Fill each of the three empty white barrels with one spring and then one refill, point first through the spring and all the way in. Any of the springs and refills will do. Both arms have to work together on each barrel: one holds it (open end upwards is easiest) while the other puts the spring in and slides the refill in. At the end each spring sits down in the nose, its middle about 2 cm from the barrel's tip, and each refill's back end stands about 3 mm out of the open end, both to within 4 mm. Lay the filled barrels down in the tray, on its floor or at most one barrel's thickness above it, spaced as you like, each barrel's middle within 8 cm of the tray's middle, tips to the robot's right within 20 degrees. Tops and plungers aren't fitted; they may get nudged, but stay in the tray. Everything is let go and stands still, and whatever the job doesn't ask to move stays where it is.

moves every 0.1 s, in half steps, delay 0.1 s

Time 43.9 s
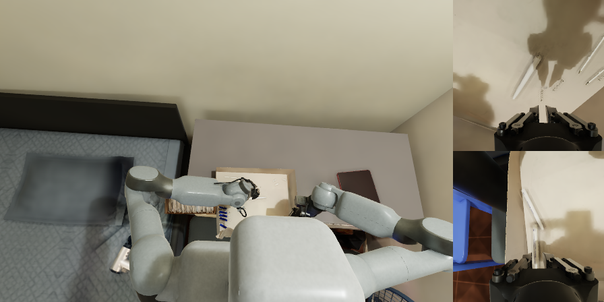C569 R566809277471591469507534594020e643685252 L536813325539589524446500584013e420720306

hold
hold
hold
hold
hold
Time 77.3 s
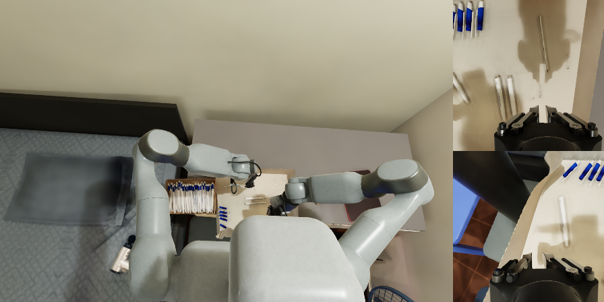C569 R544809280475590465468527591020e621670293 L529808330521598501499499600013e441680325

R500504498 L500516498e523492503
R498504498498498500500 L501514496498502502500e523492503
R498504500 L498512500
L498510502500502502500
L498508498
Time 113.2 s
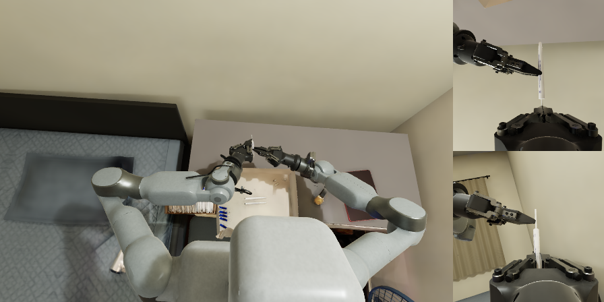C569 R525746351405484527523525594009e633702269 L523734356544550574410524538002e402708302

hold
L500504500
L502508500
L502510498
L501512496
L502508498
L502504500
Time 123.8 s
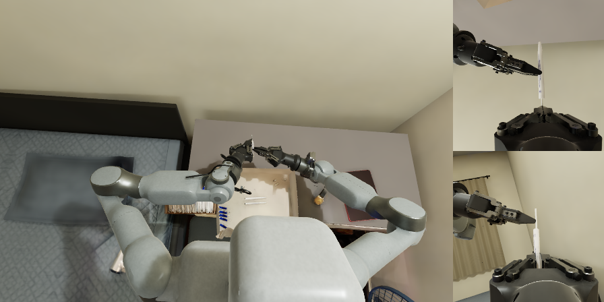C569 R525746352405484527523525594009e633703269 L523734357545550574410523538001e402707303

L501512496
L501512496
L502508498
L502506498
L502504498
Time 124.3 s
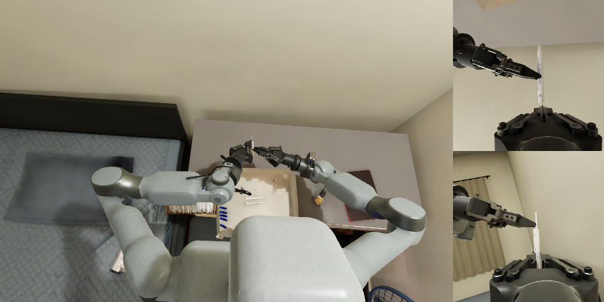C569 R525746352405484527523525594009e633703269 L523736356544550574410523538001e402707302

L502504498
L502504498
hold
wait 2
L500500500500500500514
L500500500500500500513
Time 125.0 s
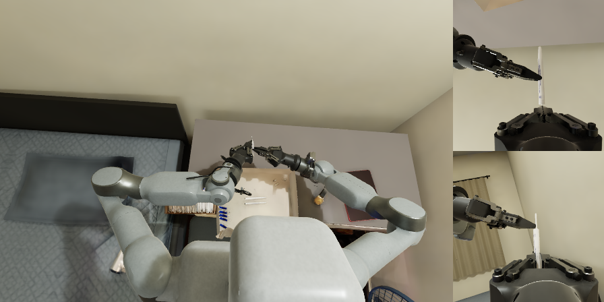C569 R525746352405484527523525594009e633703269 L523736356545551574410523538002e402708302

L500500500500500500510
hold
hold
hold
hold
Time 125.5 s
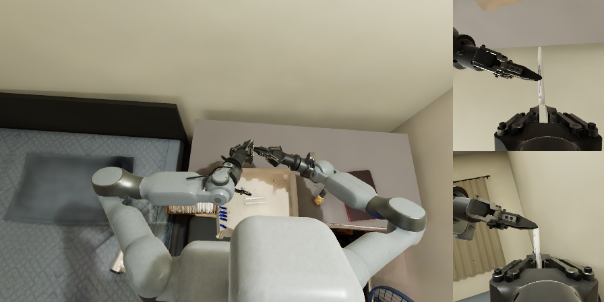C569 R525746352405484527523525594009e633703269 L523736356545551574410523538013e402708302

hold
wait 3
R504524491500498492492 L492494483
R507550482501496485492 L483488469
R510562471501494475492 L467484458500502500500
R510560461501492467492 L454484456500506500500
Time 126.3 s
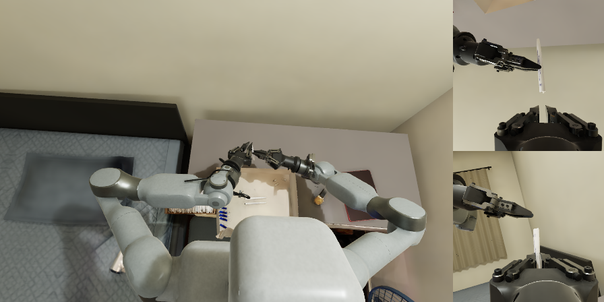C569 R525753348403491525522522595009e634702268 L521735352544550574410523538013e399707300

R509530474500496480492e517488472 L470488472
R509524474502496479492e516490470 L460492494500508500500
R508540460502492471492 L443496510500516500500
R509522474500496482492 L448496515500508502500
R507522474502496481492 L462494512500504500500
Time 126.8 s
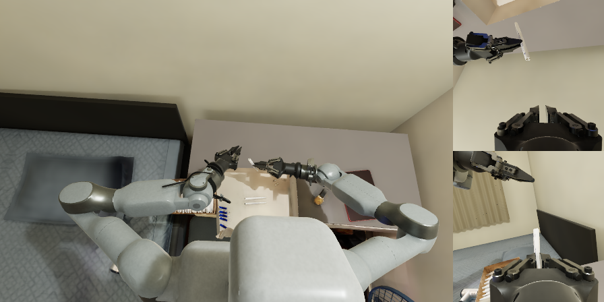C569 R527764339403514518520516597009e637698263 L510733349551551570414523546013e384700287

R506540460502492469492 L467494509500510500500e460480447
R508544451501490465492 L468496513
R509540453503490467492 L487500507
R506542452503490467492
R506542452503490467492
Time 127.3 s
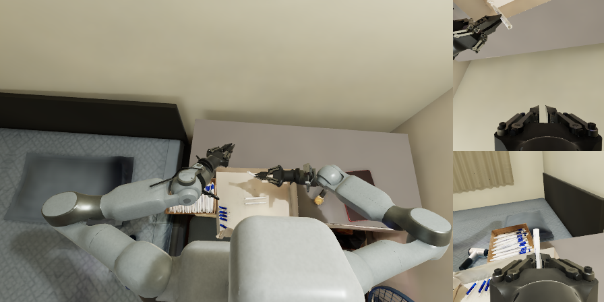C569 R528775328409541511516510598009e640692259 L504733351554551567416523550013e378696279

R506542452503490467492
R506542452501490467492
R504542450501490465492
R502542451503490467492
R500542449503488467492
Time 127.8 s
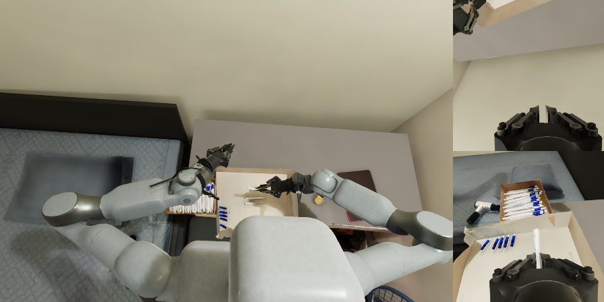C569 R531788316426568504510504599009e641689257 L504733351553551567416523550013e378696279

R502544449501488467492
R496546452502488469492
R497552454502488469492
R494532469502492481492
R490538480501494485492
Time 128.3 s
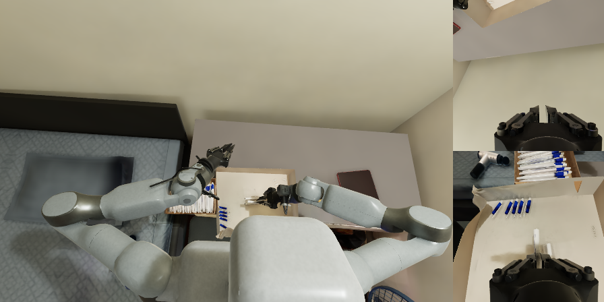C569 R532801305449586500502501600009e639691262 L504733350554551567416523550013e378696279

R500556488500494482492
R495560485499492484492
R494542489500494490492
R496536493500496492492
R500534498501498494492
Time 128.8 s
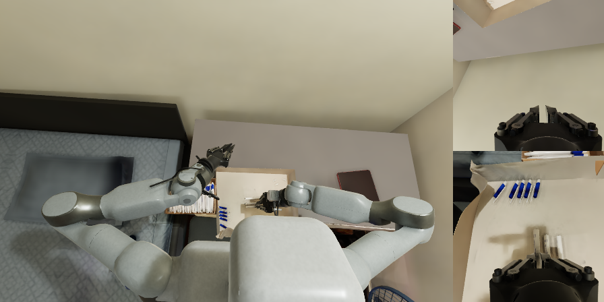C569 R532812302460592499497500600009e635695270 L504733350554551567416523550013e378696279

R500530498501498494492
R500526500
R498520500
R500518500499500496492e488498521
R500514500e488494523
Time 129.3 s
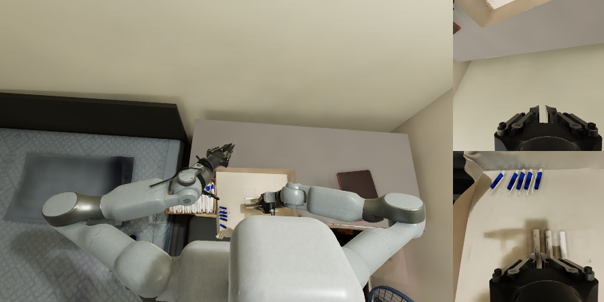C569 R532818302463593498496500600009e632698274 L504733350554551567416523550013e378696279

R498510502
R499506504
R500506502
R500508500
R500508500502500500514e494496511
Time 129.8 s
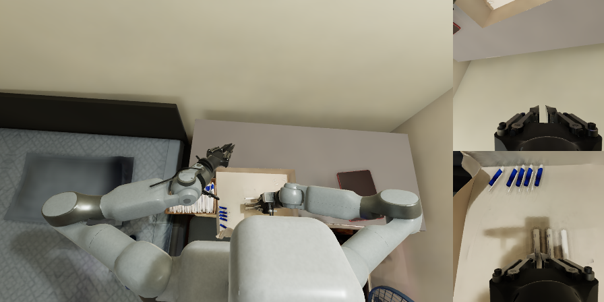C569 R532820302465593498496501600009e630698277 L504733350554551567416523550013e378696279

R498504500502498500512e494494511
R500500500500498498510
hold
hold
hold
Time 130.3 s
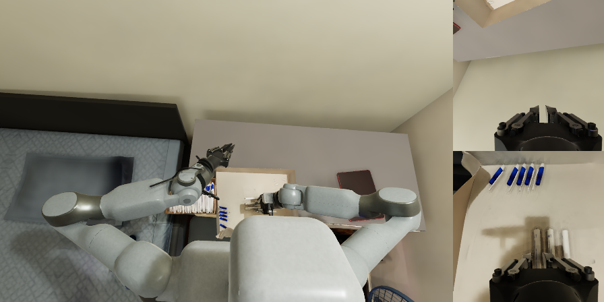C569 R532821302465594498496500600020e630697278 L504733350554551567416523550013e378696279

hold
hold
R500498500
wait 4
R505472503
R511446504
R526420525
R539408539
R551408559
R558414564
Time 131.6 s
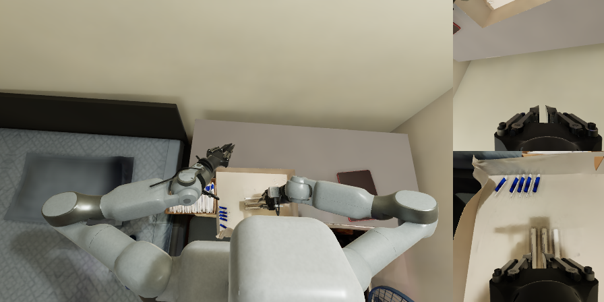C569 R537805305465594496495502600020e635688273 L504733350554551567416523550013e378696279

R551430561
R544444554e512460477
R525470532e506474491
R511490516
hold
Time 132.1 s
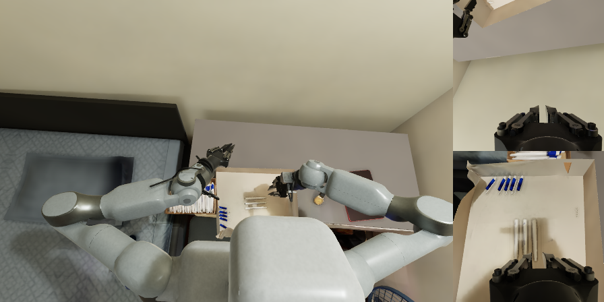C569 R546792315465594498495500600020e638680267 L504733350554551567416523550013e378696279

hold
hold
hold
hold
hold
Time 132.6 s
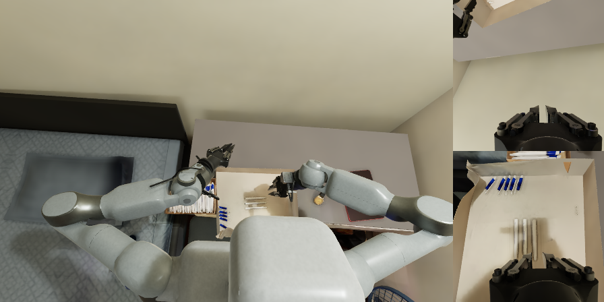C569 R546792315465594498496500600020e638679267 L504733350554551567416523550013e378696279

hold
hold
hold
hold
hold
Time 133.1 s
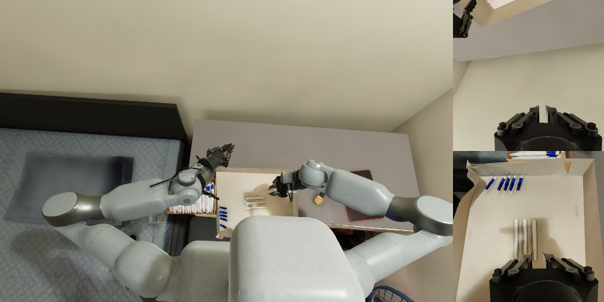C569 R546792315465594498496500600020e638679267 L504733350554551567416523550013e378696279

hold
hold
hold
hold
hold
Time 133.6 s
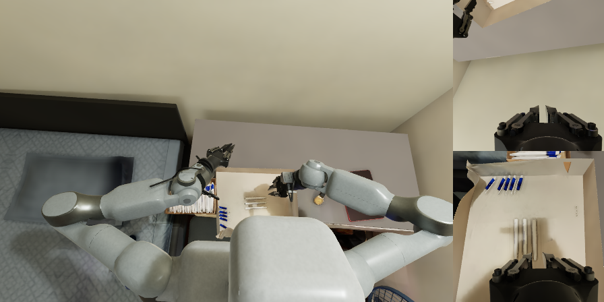C569 R546792315465594498496500600020e638679267 L504733350554551567416523550013e378696279

done
